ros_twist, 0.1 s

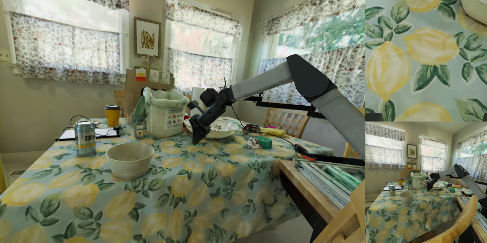R 473 -317 38, 65 -10 -75, -14 -99 2, 28. Camera 445 349 276, 14 -97 -22, -99 -16 7

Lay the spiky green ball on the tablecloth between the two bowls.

twist: {linear: {x: -0.004, y: 0.003, z: -0.027}, angular: {x: 0.01, y: 0.06, z: -0.02}}
gripper: {position: 0.022}
